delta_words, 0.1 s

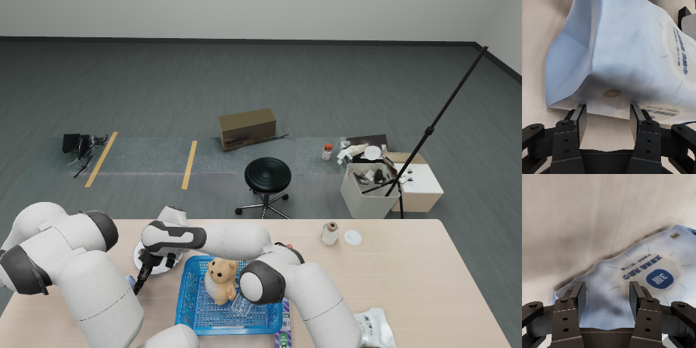R -432 1052 391, -43 65 -63, 19 -62 -76, 40. L -577 1049 357, 68 64 -35, 18 -62 -77, 39. Camera 1110, 2 73 68, 100 -2 0

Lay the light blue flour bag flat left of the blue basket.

R right 8 down 3 tipaway 0 close 1 L left 9 down 1 near 3 tipaway 0 open 1
